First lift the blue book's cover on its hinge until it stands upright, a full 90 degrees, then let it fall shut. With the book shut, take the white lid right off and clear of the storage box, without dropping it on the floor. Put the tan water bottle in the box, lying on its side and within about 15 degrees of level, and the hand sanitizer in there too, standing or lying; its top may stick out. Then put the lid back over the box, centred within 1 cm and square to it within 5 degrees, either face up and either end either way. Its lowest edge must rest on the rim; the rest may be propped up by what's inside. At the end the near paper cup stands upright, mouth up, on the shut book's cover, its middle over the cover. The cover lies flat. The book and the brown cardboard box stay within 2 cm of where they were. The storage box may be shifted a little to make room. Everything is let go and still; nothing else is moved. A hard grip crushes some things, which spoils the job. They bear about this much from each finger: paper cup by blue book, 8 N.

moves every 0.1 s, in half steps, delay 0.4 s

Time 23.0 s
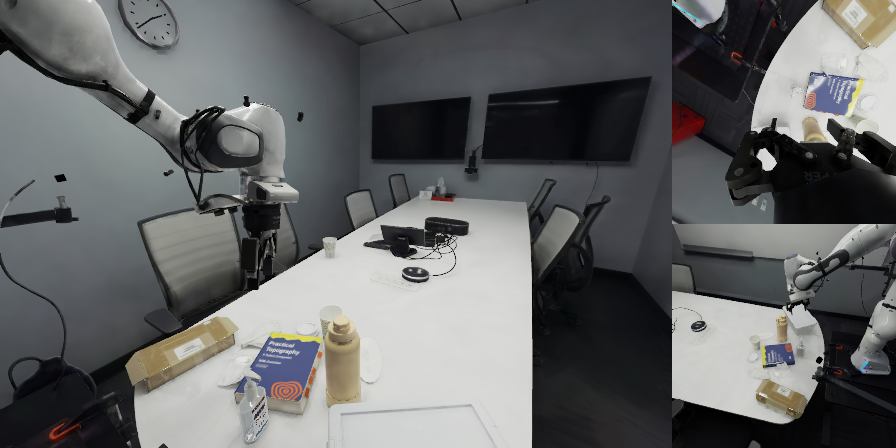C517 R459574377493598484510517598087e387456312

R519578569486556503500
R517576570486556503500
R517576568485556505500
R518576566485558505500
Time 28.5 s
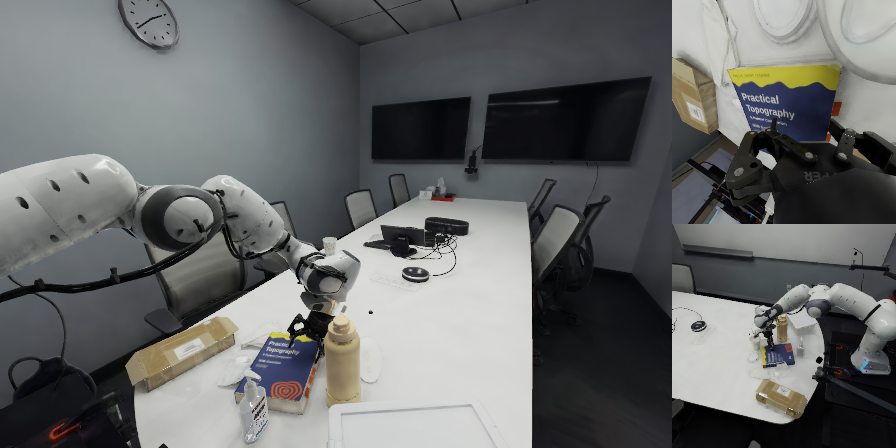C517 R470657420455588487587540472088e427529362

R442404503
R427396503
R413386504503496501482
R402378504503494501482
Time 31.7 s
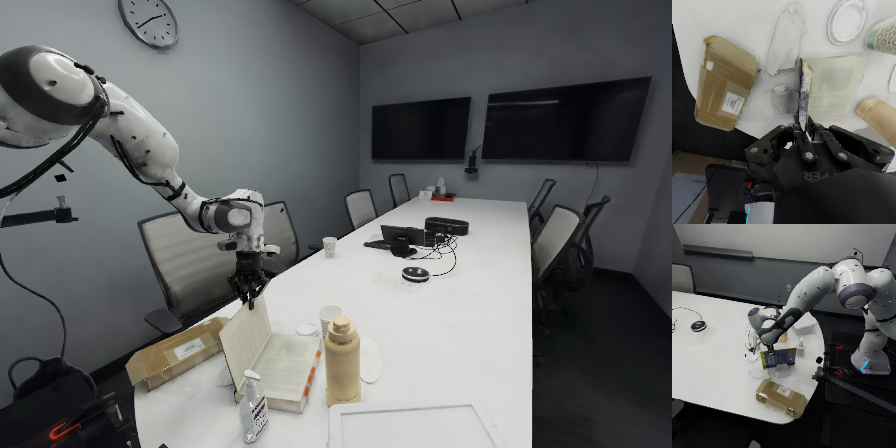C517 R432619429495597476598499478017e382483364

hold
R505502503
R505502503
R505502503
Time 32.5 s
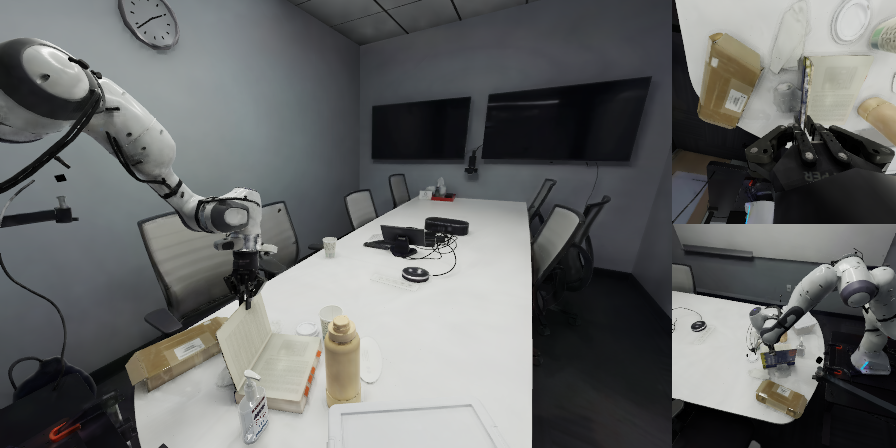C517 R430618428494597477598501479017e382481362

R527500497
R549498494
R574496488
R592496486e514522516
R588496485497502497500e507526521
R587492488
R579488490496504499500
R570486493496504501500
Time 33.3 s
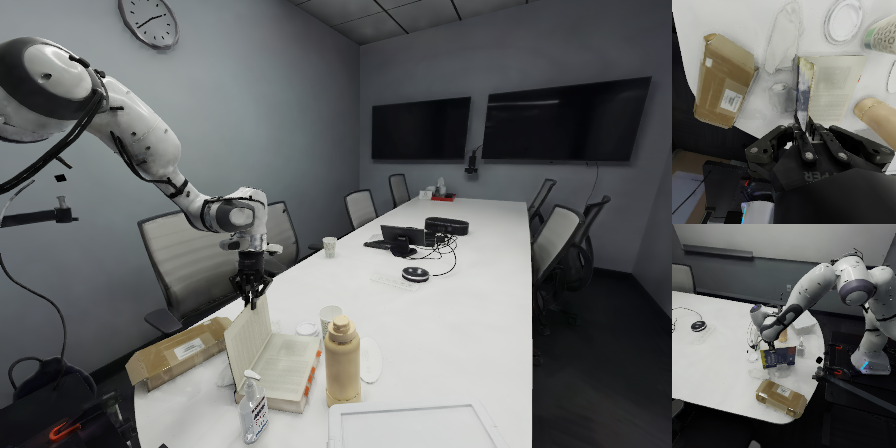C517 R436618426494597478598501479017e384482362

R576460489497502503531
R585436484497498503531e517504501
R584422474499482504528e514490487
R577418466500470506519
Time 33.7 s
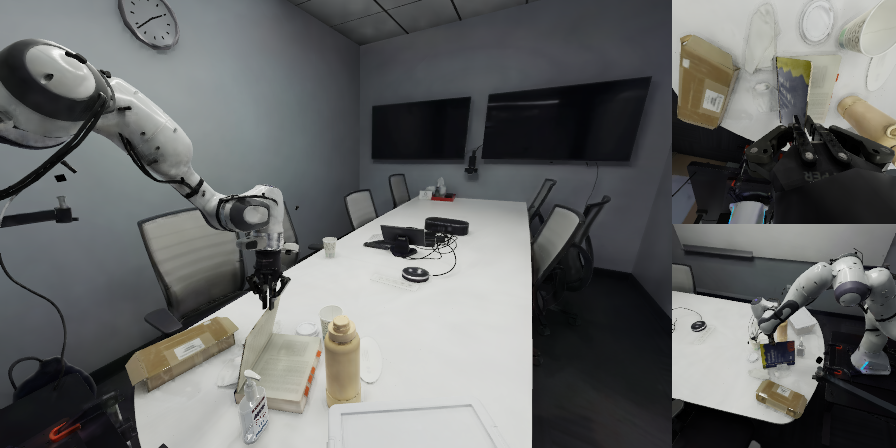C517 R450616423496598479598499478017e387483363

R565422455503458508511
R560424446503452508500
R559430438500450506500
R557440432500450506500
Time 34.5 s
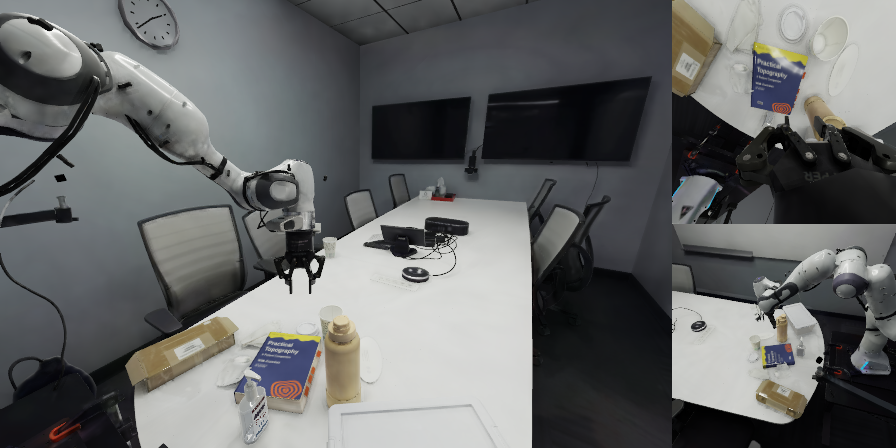C517 R474599415499598481600502503049e394480358

R545488445501464502500
R550492443503460503500
R542494450503466503500
R547494446503464503500
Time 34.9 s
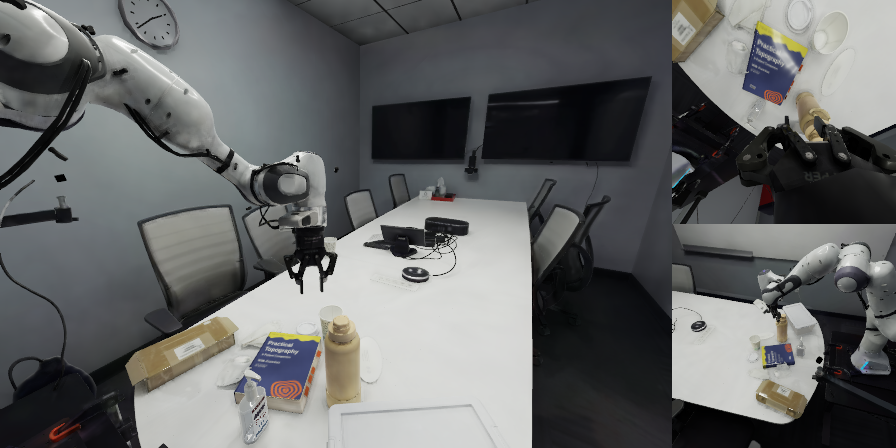C517 R484594406500598483597505525049e397476353

R549494445503460503500
R540494455503466501500
R545494451503464501500
R550494447503460503500
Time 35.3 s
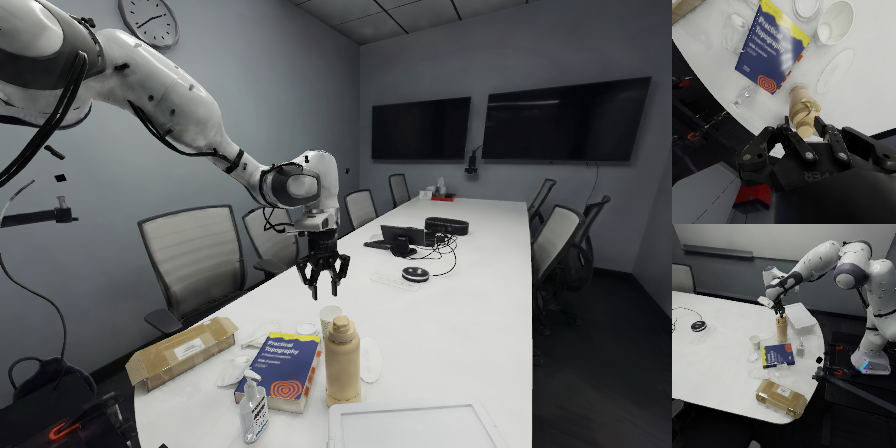C517 R492594399501599485591506542049e401476350

R540494455501464504500
R547494452501462504500
R554492452503460503500
R547492463503466501500
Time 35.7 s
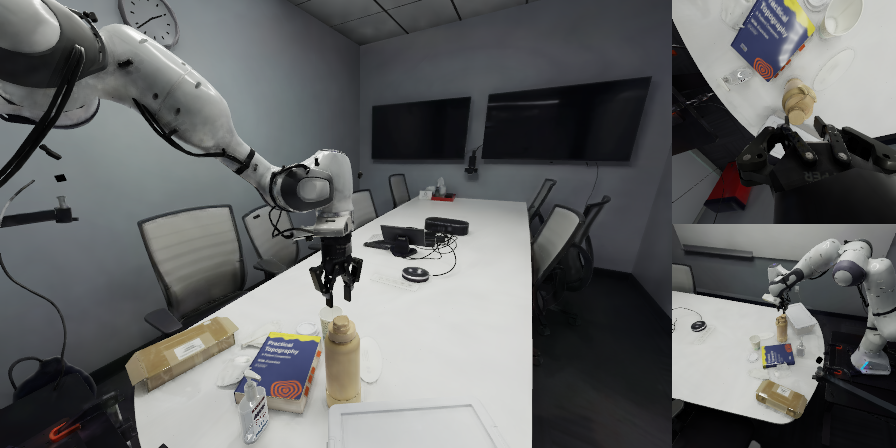C517 R501594391502599487581506558049e405476347

R554500461503462503500
R558508459503458503500
R547510471503466503500
R551526470503464503500
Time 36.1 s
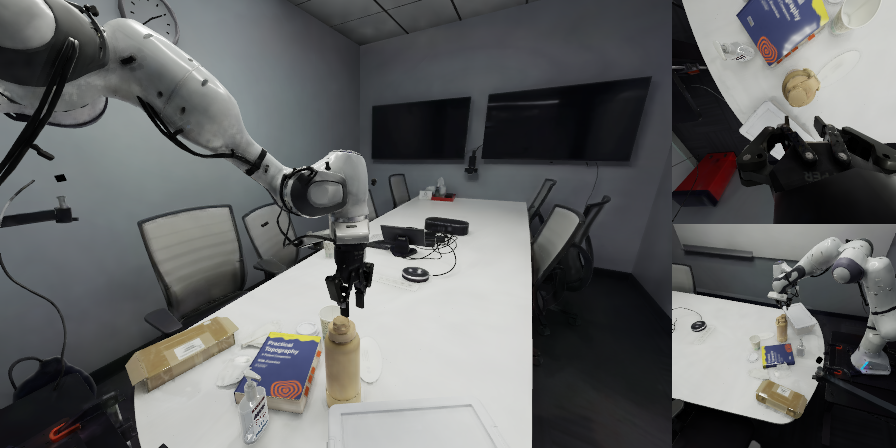C517 R509594383503599489569506573049e409476344

R556540471503460503500
R545540483503468503500
R547554482503468503500
R549564483504462505500
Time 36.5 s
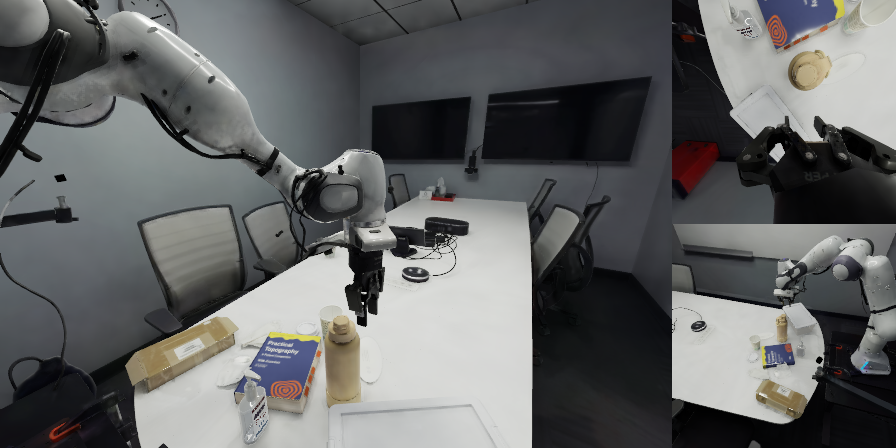C517 R516594376503600492555505583049e413476341

R543558490503468503500
R546566487503466503500
R547574484503464503500
R541566490503468503500
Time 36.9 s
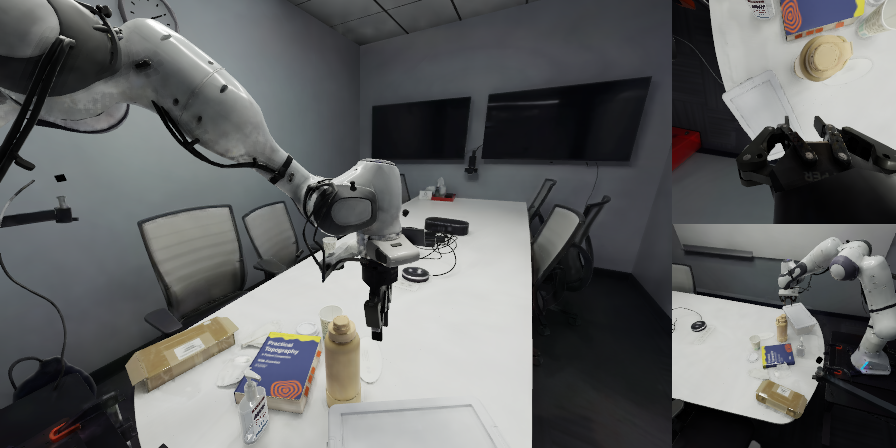C517 R522599370503600494537504593049e419480339

R542570488505468503500
R541568490505468503500
R539564491505470503500
R532550495503478503500
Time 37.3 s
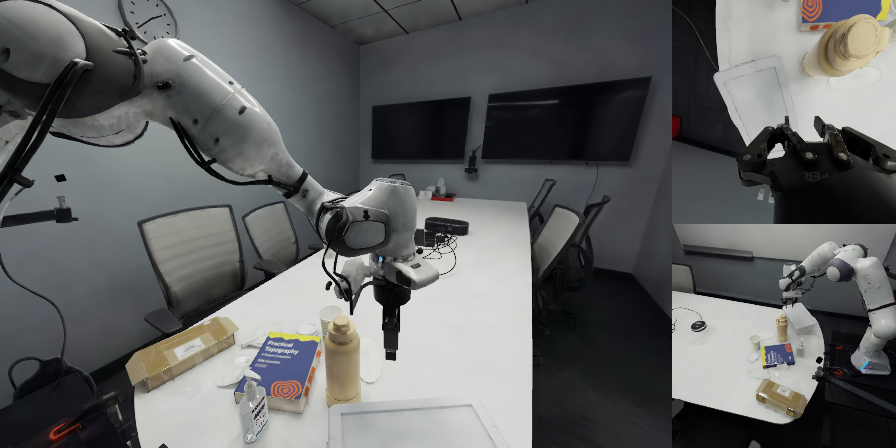C517 R527607366502600496519503598049e426485338

R526546502503484501500
R520542508503490501500
R515540512503494501500
R513538513
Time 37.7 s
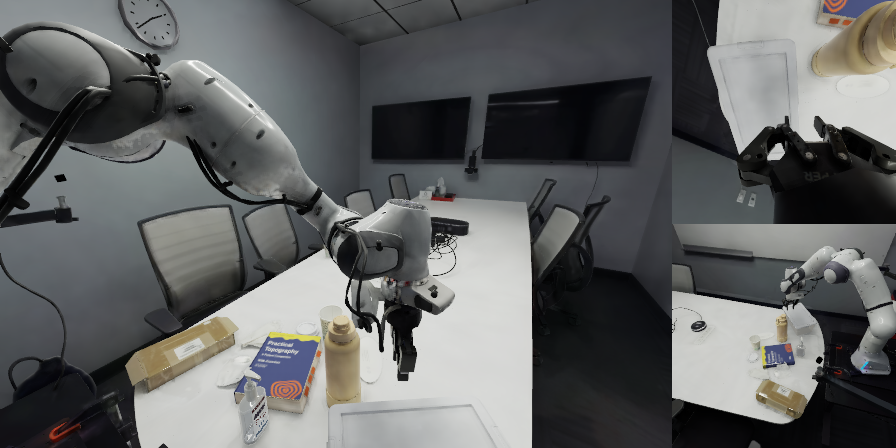C517 R532616362501600499504501600049e431490337

R512536511
R511534509500496500500
R511532507
R511532507
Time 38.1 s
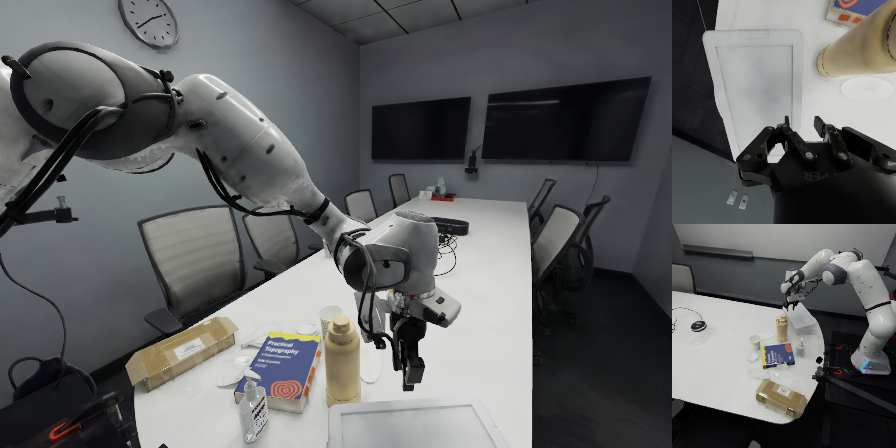C517 R533621362500600500498500600049e434494336

R511526507
R509522508
R509516508
R507512508
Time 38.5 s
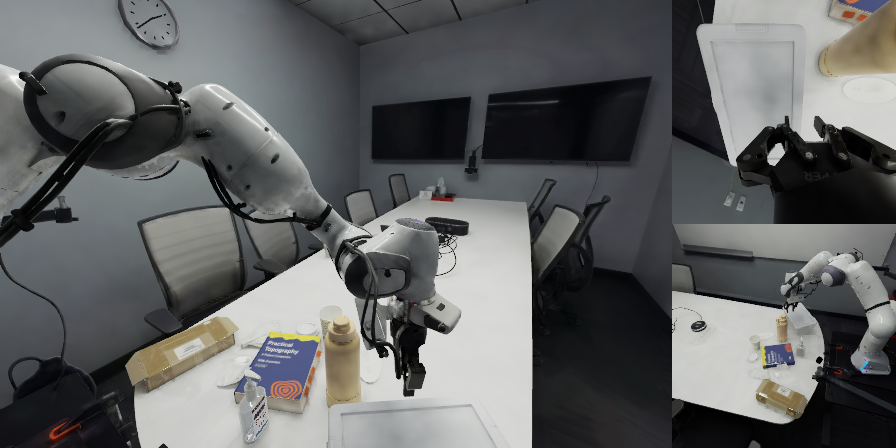C517 R534624362500600499497501600049e436496337

R507512508
R507512508
R506512506
R504508505
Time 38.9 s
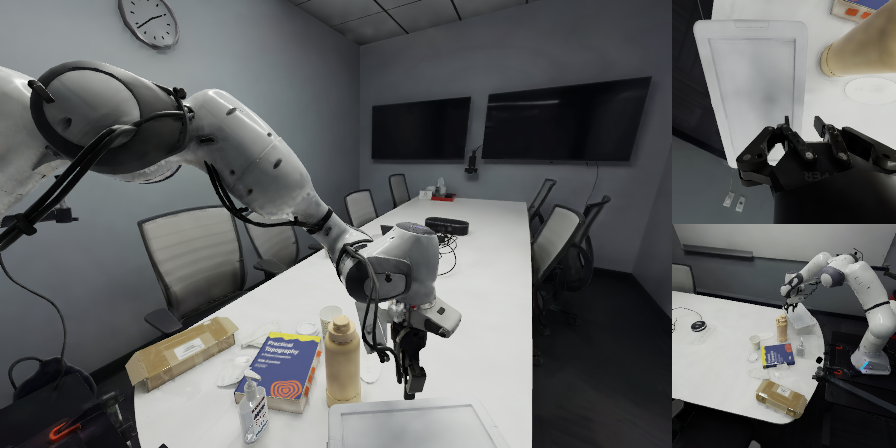C517 R534626362500600499496501600049e436498337

R503504503
hold
hold
hold
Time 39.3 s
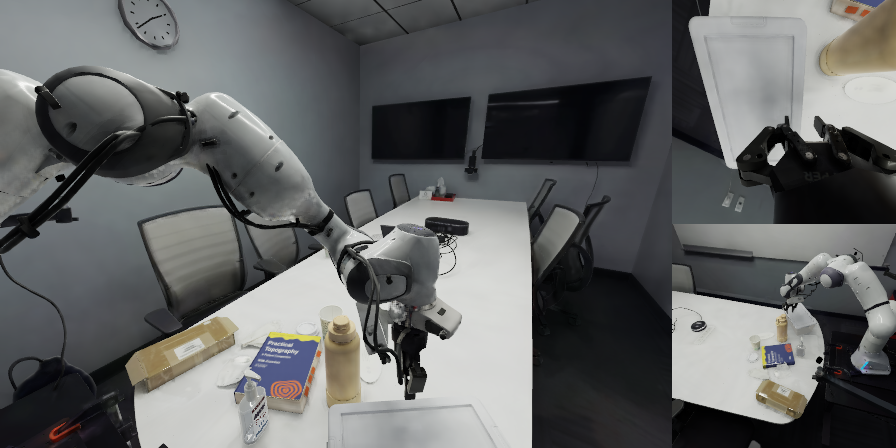C517 R535627362500600500496500600049e437499337

R497498499
R497498497
R497498497
R495498497
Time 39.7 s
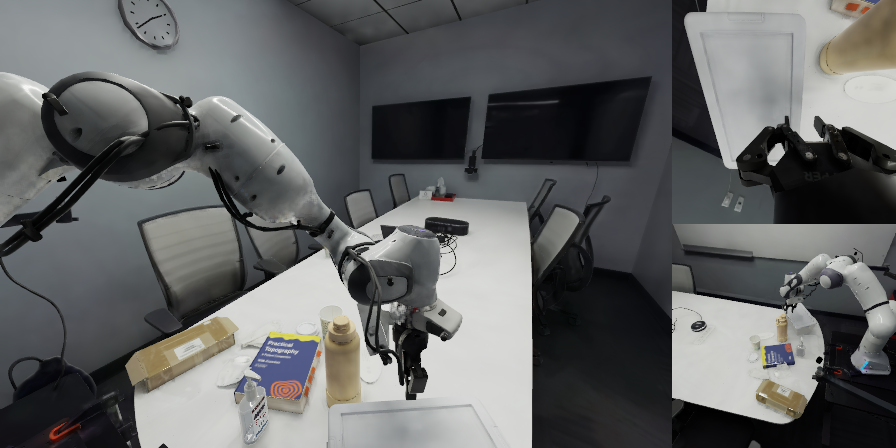C517 R535627363500600500496500600049e437500338

R496498499
R496498499
R495512497
R494528496
R494540494
R496544495
R499542496
R504534501
R509528501
R510524503
R512522504
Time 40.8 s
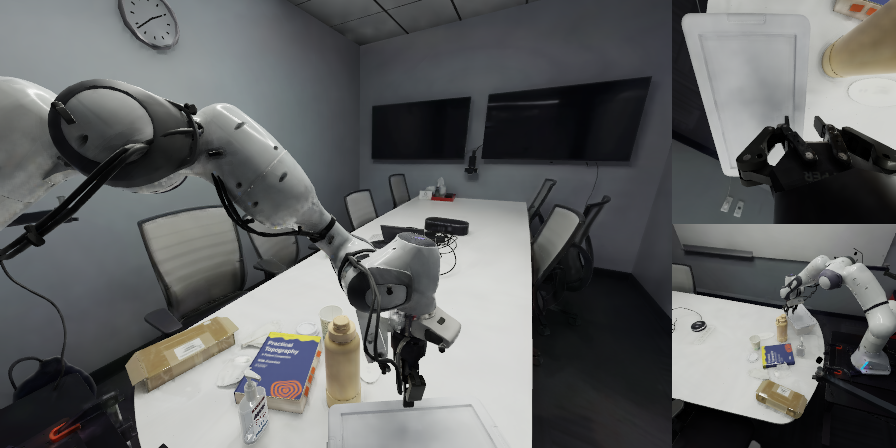C517 R534632362498600499496501600049e438502338

R512524504
R513522506
R513516506
R513512506
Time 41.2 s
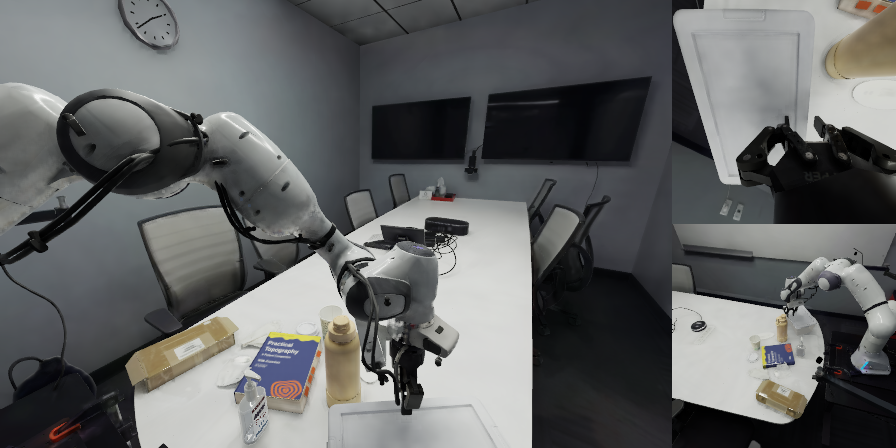C517 R533635361498600499496501600049e439503338

R512508504503500495460
R512506504503500495460
R512506504501500497460
R508506504501500497463
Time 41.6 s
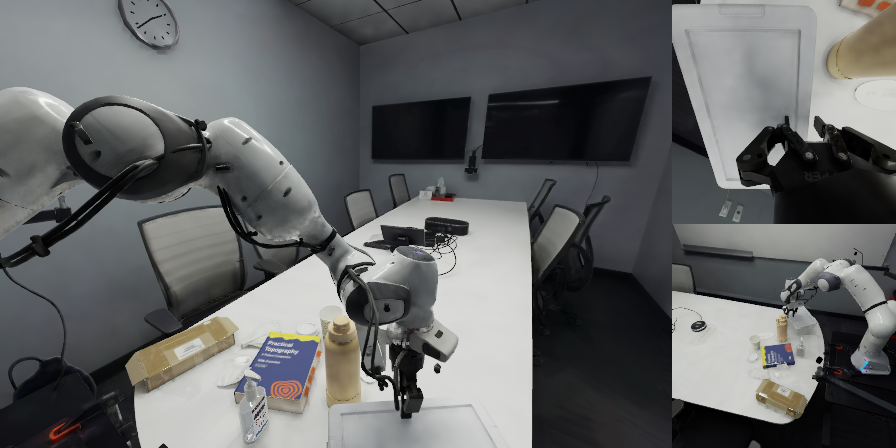C517 R533638361498600499496501600049e439505338

R503508503500500500472
R502508499500500500475
R502508499500500500476
R502508499500500500476
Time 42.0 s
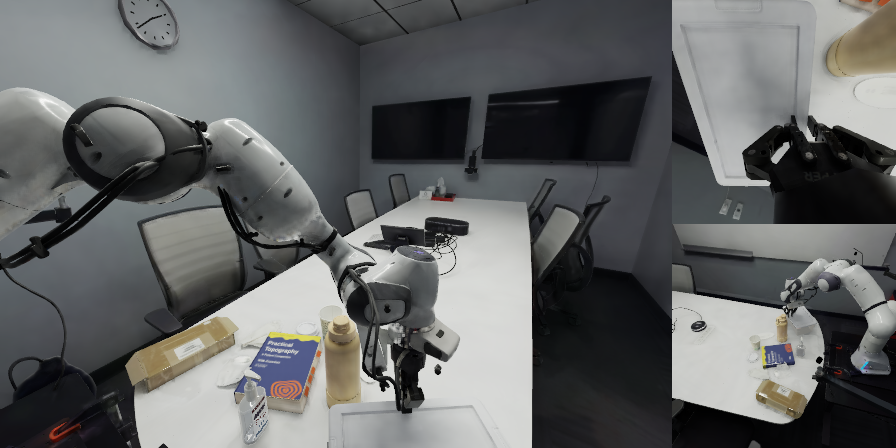C517 R534637362499600500496500600026e439505338

R502508499
R502508499
R502508499
R502508499
R502508499
R502508499
R502508499
R500508500
R500508500
R499508498
R499508498
R499508498
R499508498
R499508498
R499508498
R499508498
R499508498
R499488498
R499468498
R499432498500504500490
R497396499500508500490
R495352497498518501490
R487320494497530503490
R477352489497526503490
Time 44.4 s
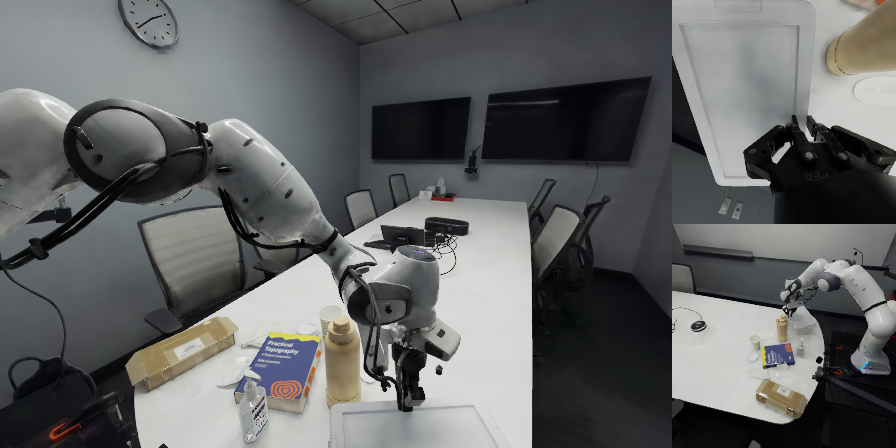C517 R535637362500600500496500600023e439505338

R468348487496528506490
R461348484494532506490
R454344488494538506490
R449338494494540506490
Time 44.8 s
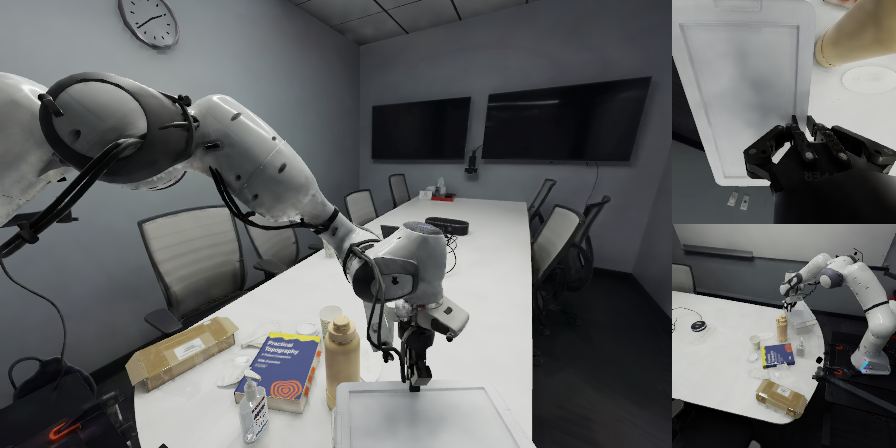C517 R539622363502600502503498600024e437499337

R432356510494542506490
R417376522491542505490
R404412535491538505490
R397440539491536505490
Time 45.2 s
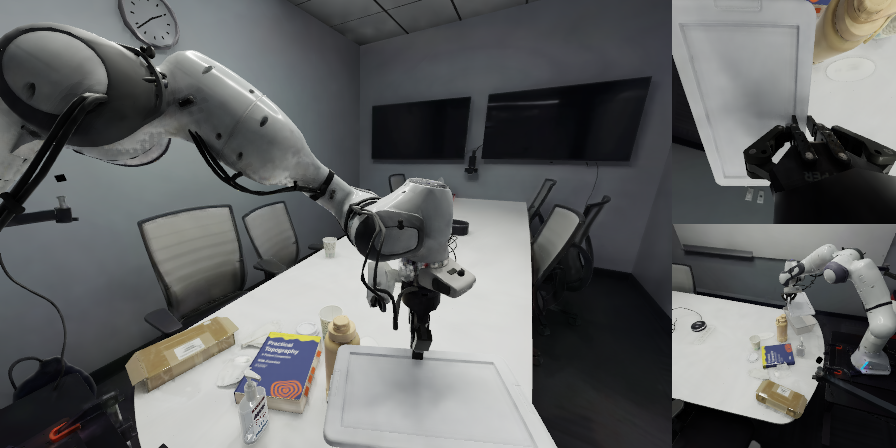C517 R539603365502600503517497598024e432490335

R398458535491532505490
R399470532491530505490
R401474531491530505490
R403474533492530503490
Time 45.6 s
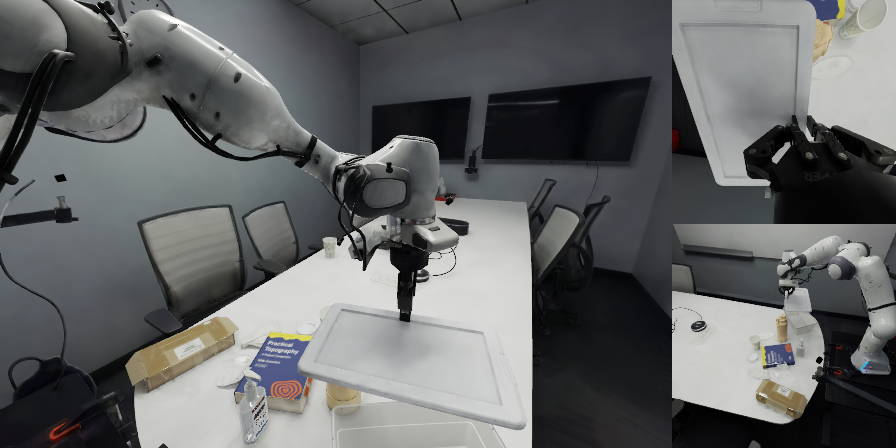C517 R533588373502600504534496594024e424482336

R420474519492524501490
R422474518494524500490
R421474522494526500490
R415474529494528500490
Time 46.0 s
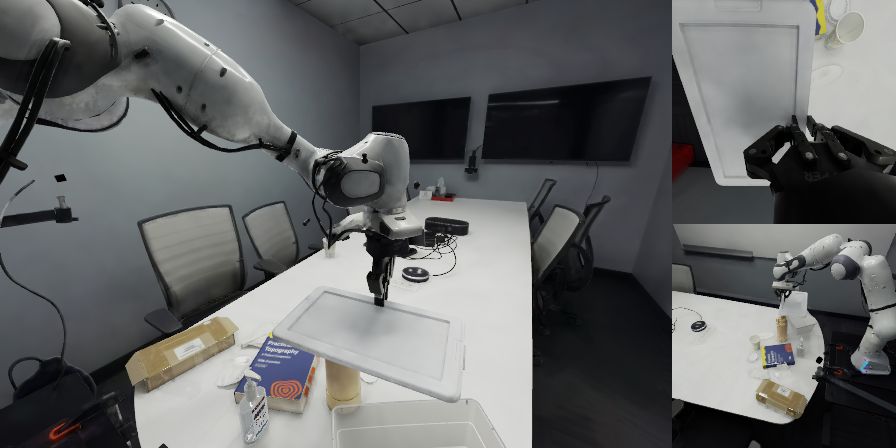C517 R522587384500600503546498589024e419479339

R428474518494522500490
R425474521493522498490
R425474523493524498490
R417476530495526497490
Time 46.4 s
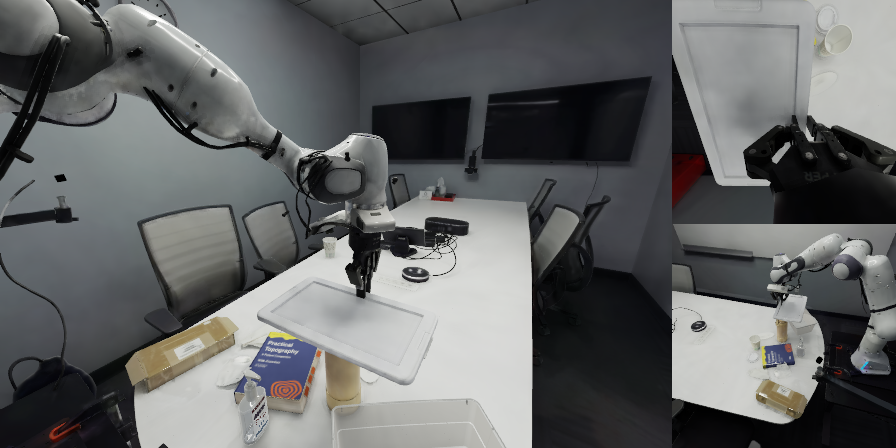C517 R514587392499600502555499584024e414477341

R430476517496522499490
R429476520496524499490
R427476521494526500490
R421476529493528498490
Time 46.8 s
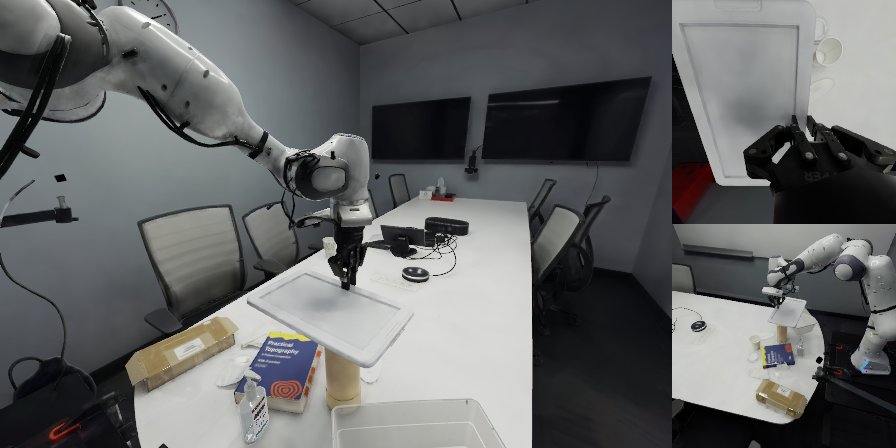C517 R505586401499600502562499578024e410476343

R431476519493522498490
R429476522495522497490
R429476522496524499490
R425476528496528499490
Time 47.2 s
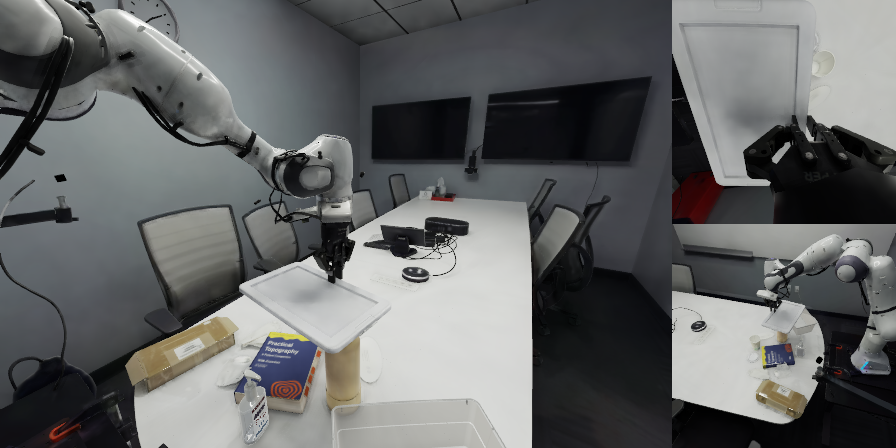C517 R497586410499600502570499572024e407475345

R437476515496522499490
R434486518496524499490
R436498522496528499490
R439502519496528499490
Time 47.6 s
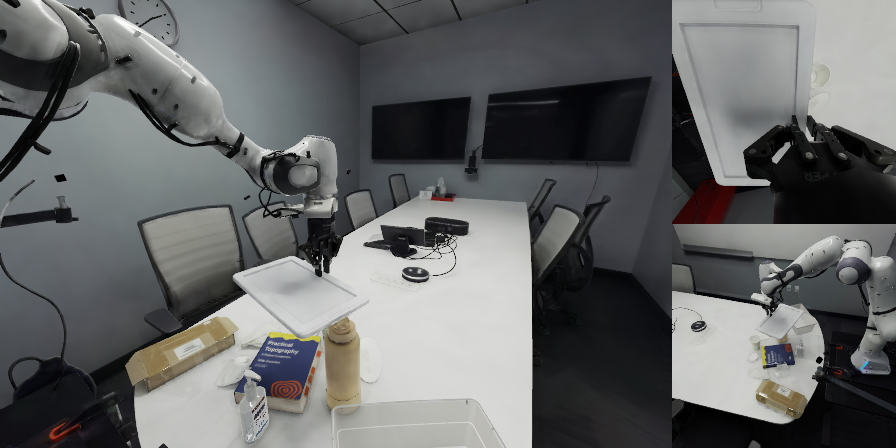C517 R488586419499600502576500565024e403475347

R443526519495532497490
R449546517496534499490
R461546509496530499490
R471560501496530501490
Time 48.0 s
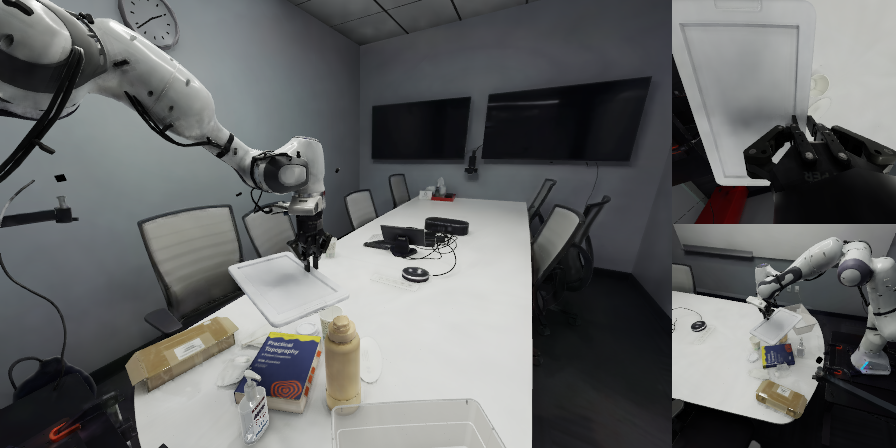C517 R480587426499600502582500557024e400475349

R480568496498530501490
R483576493498530501490
R486582490498530501490
R486584490500530500490
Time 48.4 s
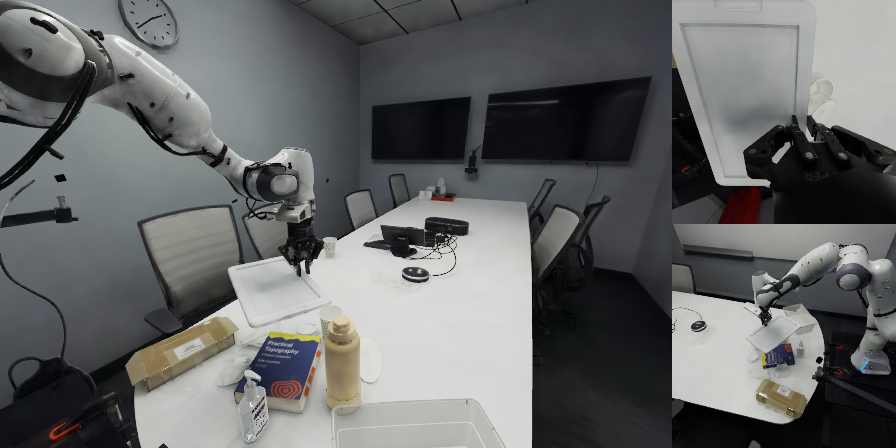C517 R474594431500600500588500547024e399477353

R486584490500530500490
R488558489500524500490
R489556491499524503490
R489558493501526502490
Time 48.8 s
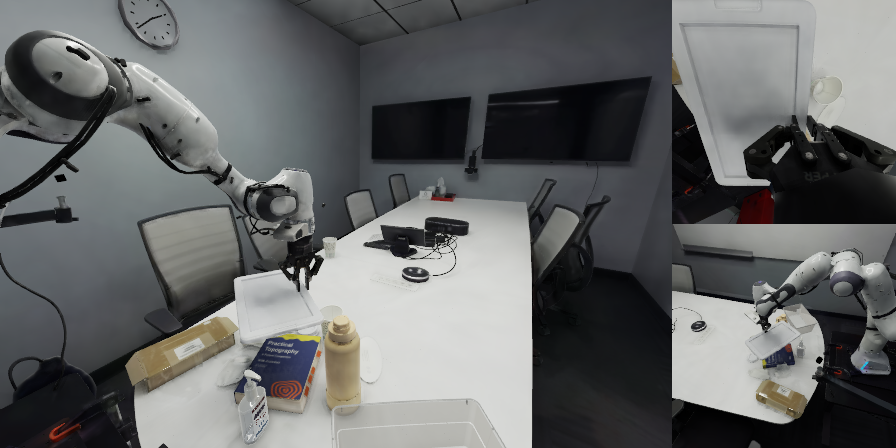C517 R473608432500600500593500536024e400483358

R492566496501528502490
R495552497501524502490
R496558499500524500490
R499562503500526500490
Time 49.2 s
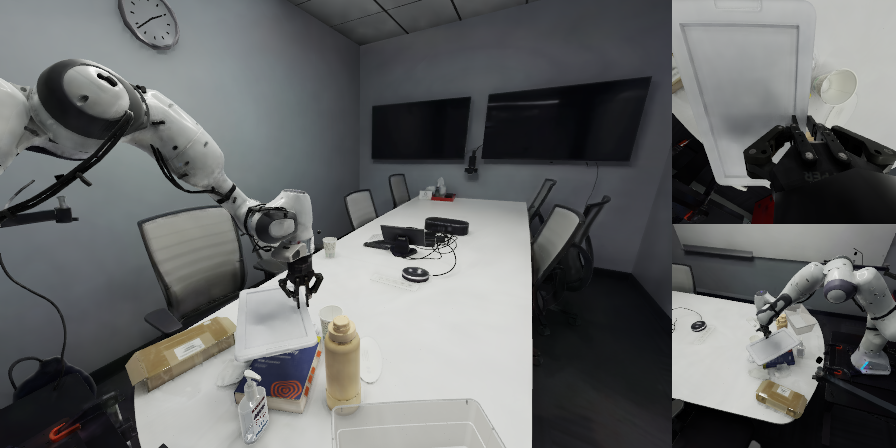C517 R473621431500600500596500526024e401490363

R497566505500526500490
R500548506501522502490
R501544508501516502490
R503534508501512502490
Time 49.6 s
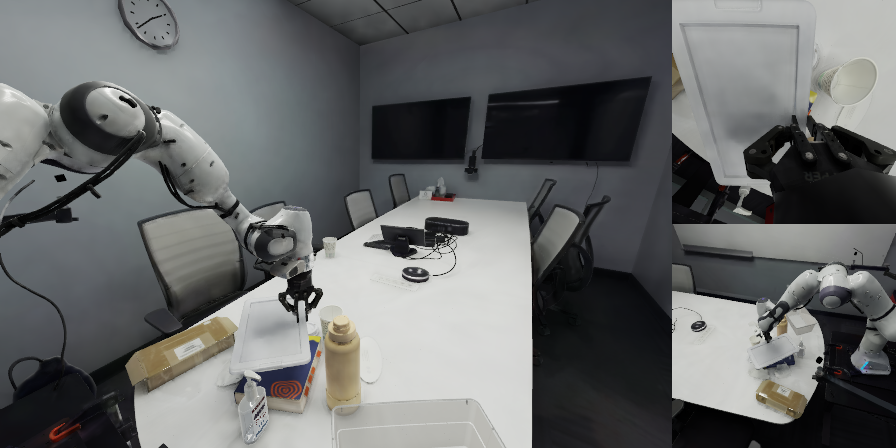C517 R472633430500600500599500517024e402496367

R503530508502510499490
R501514508502508499490
R501510508502508499490
R499506509501508502490
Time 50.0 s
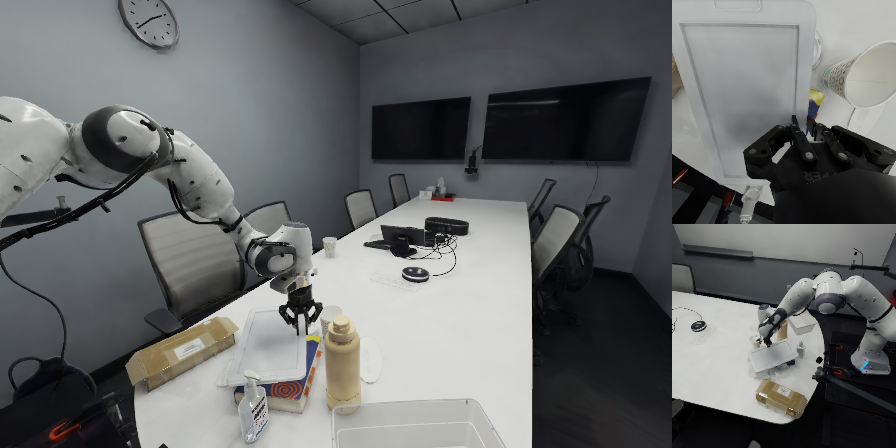C517 R472644429500600499600500510024e404503370

R499504509501508502490
R498504507501506502490
R500500506501506502490
R500498506503506501490
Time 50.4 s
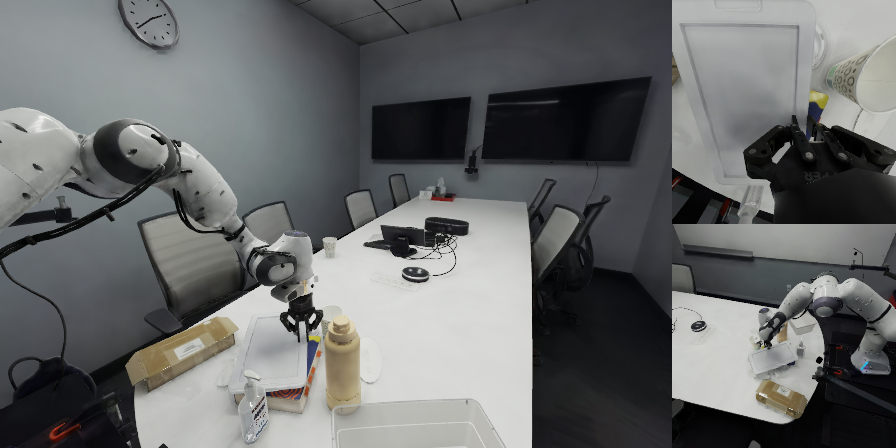C517 R472650430500600499600500508024e405507371

R500498506502506499490
R498498507502506499490
R498494507
R498490507
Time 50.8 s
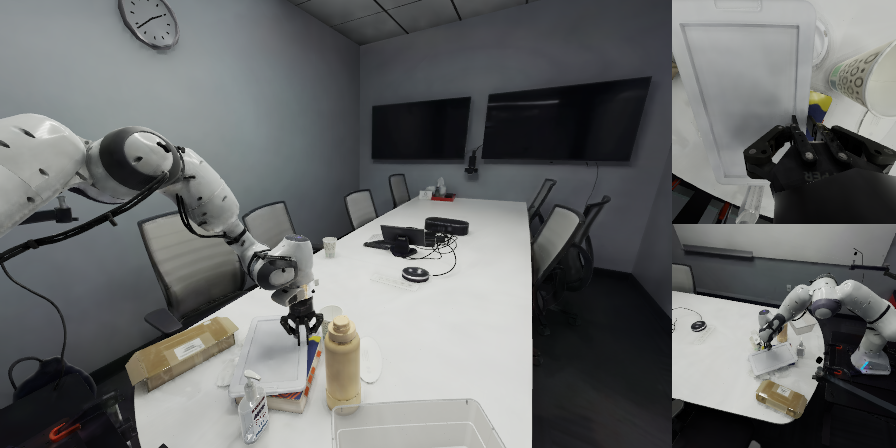C517 R472653430500600499600500508024e406510372

R497490505
R497490505
R497490505
R497490505
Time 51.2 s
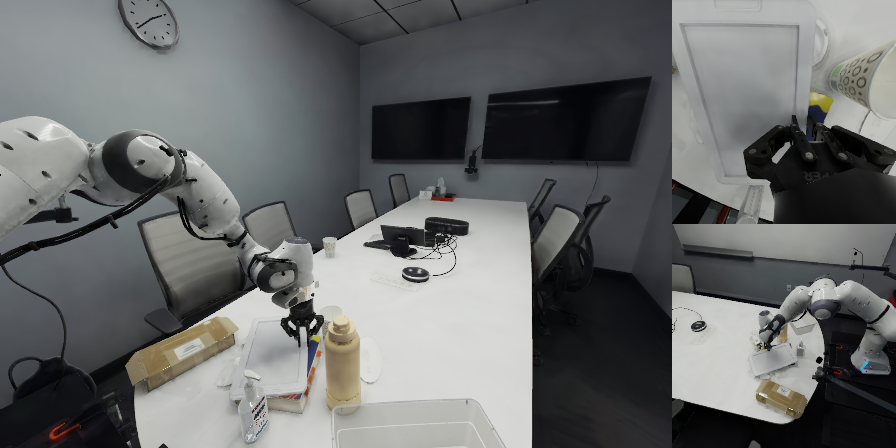C517 R472654430500600500600500508024e406511372

R497490503
R498492501
R497492499
R497492499
R497492499
R497494499
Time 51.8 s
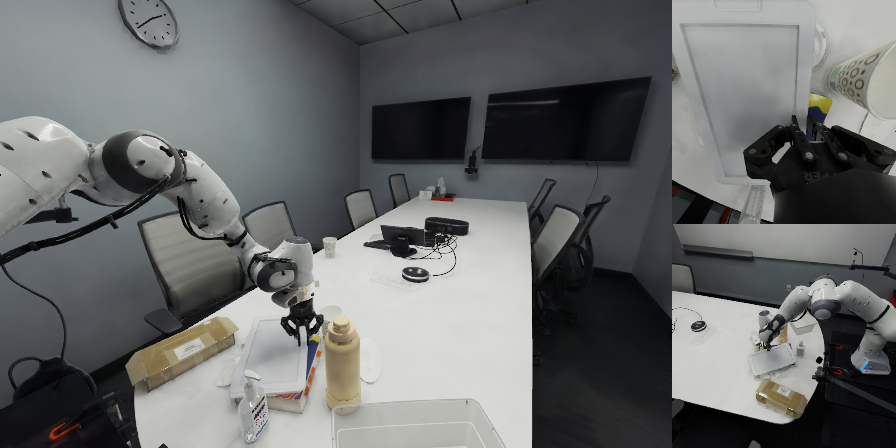C517 R472654431500600500600500506024e406511372

R497494497
R497494497
R497494497
R497494497
R496496495
R496498493
R496500493
R496500493
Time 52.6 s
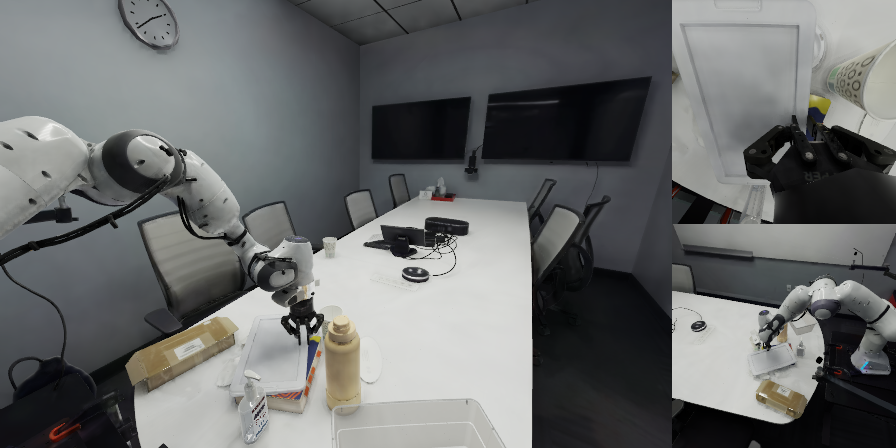C517 R472653431500600501600500505024e406511372

R496500495
R499498496
hold
hold
hold
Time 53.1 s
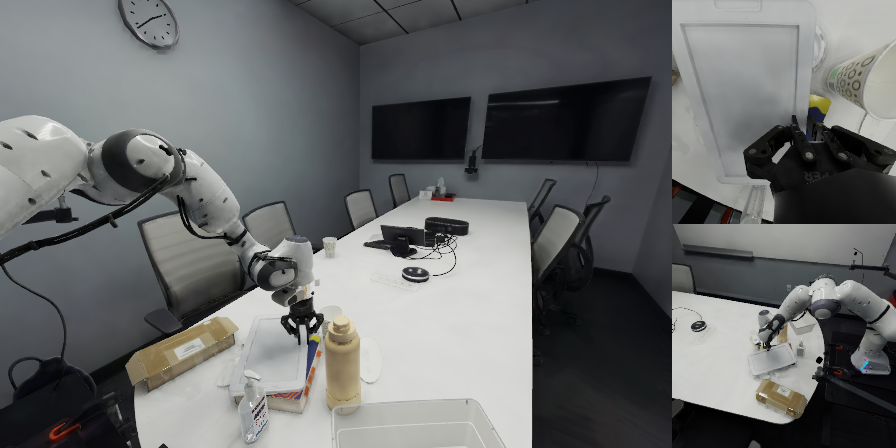C517 R472653431500600500600500505024e406510372

hold
R501500497498500501521
R501502497498500501521
R502502499500500500521
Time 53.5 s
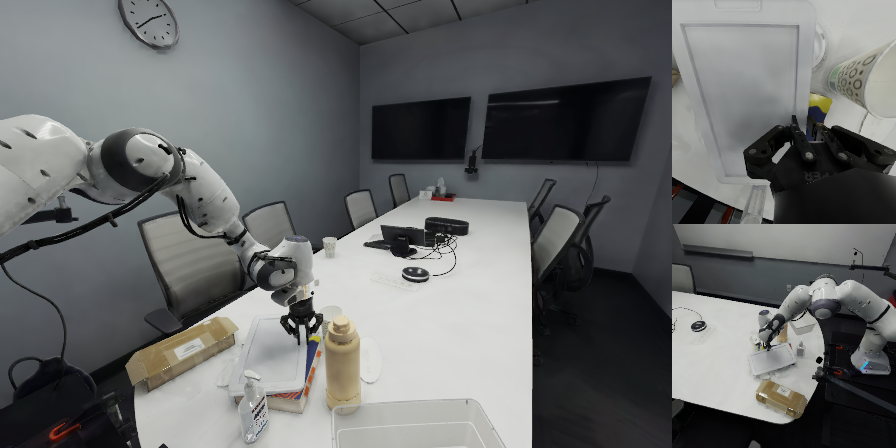C517 R472653431500600500600500505024e406510372

R503502501500500500514
R501502502500500500505
hold
hold
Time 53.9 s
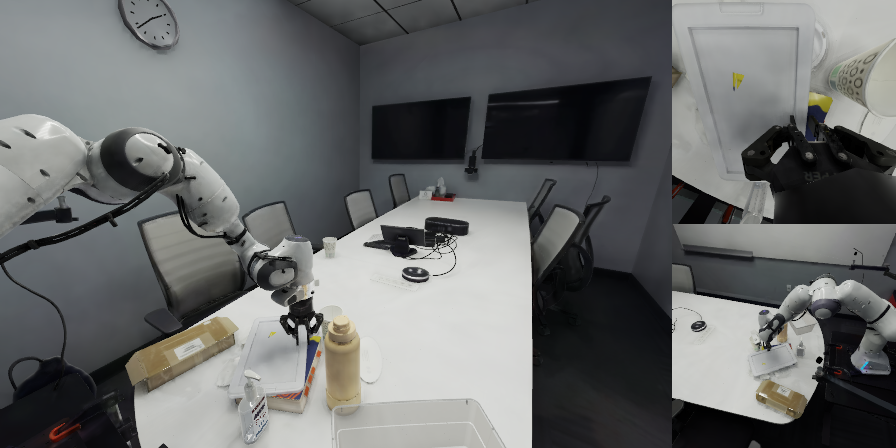C517 R471653430499600500600501505035e406510372

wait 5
R503472501
R503444501
R509402490512494504540
R512368479524488509540
R515348463535482516540
R516338452544478519531
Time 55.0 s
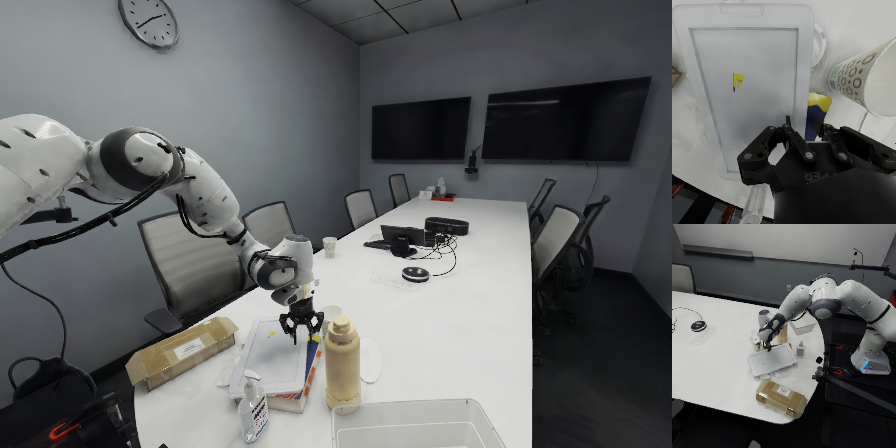C517 R472652431499600500600501505045e406509371

R512336449549476521522
R508338449549474521514
R505340452551474519505
R504344456550474517500
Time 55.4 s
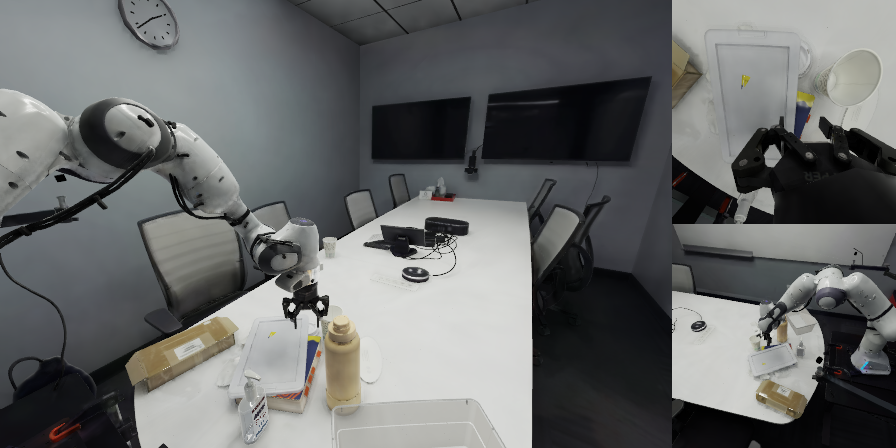C517 R476636430496599510599503510070e408498365

R509358453550476517500
R515370451550476517500
R528410440545478514500
R540444432542480511500
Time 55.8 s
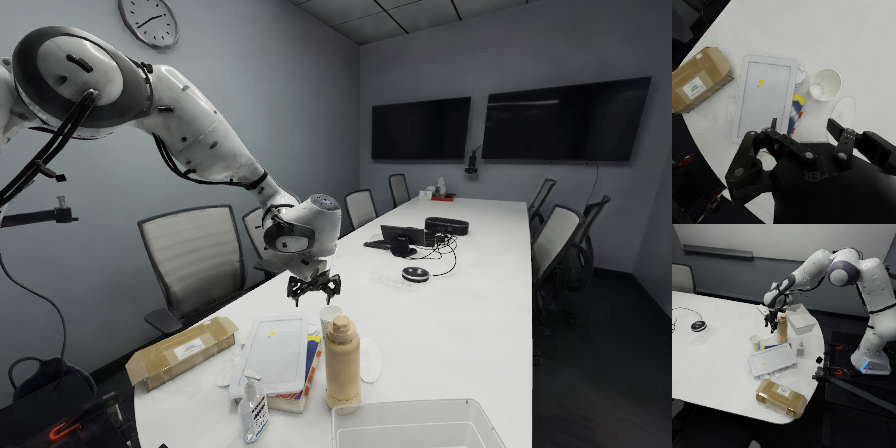C517 R481612424483593532597510522087e414482347

R544472437537484509500
R552490442535486509500
R562498445535486509500
R570506445535486509500
